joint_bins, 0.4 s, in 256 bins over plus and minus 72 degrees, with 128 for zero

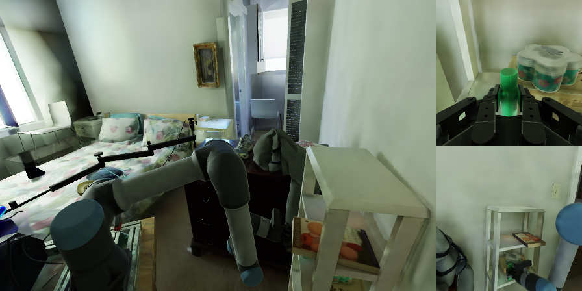R joints -184 -11 95 -242 -115 10, 704 -14 -122, 81 -47 -34, -50 -86 0, 24. Camera 272 -501 562, 22 90 -37, 96 -27 -9

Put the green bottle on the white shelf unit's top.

130 121 138 126 126 129 1
